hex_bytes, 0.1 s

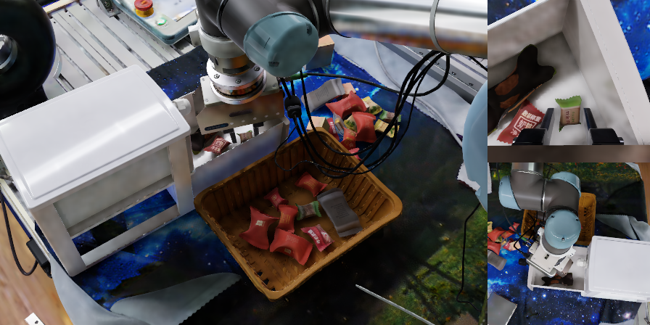R 9 695 599, 12 99 10, 98 -13 15, 34. Camera 724, 1 79 61, 100 -1 0

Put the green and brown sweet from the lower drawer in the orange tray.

800800800800800800B1A
